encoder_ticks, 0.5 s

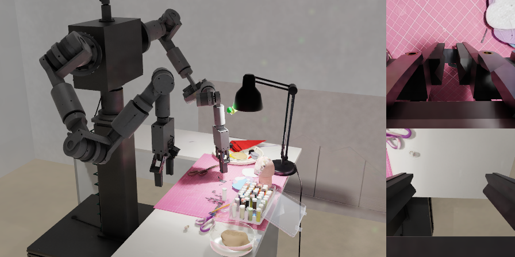R joints 130 -52 -82 -100 51 139 28, 397 -474 262, 0 0 -100, 0 -100 0, 74. L joints 43 99 -38 -64 -29 95 -110, 431 128 42, 8 7 -99, 64 -77 0, 13. Camera 931 -1680 922, -32 88 -34, 94 34 0
3530,1457,1113,913,2630,3631,2364,74,2532,3170,1615,1319,1715,3124,800,13

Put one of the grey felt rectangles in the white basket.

3530,1457,1113,913,2630,3631,2364,74,2659,2982,1570,979,1706,3235,865,12
